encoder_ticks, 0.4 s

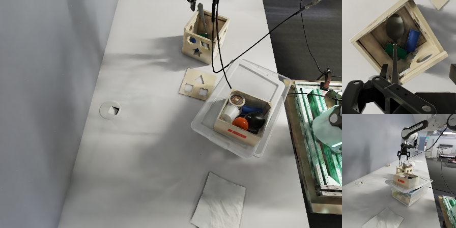R joints -34 15 4 -95 -1 111 31, 552 -335 213, 0 -1 -100, 88 48 0, 88. Camera 628 370 723, 2 -45 -89, -100 -7 1
1656,2221,2088,969,2037,3314,2403,88

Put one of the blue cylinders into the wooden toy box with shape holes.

1660,2229,2082,977,2042,3304,2399,87
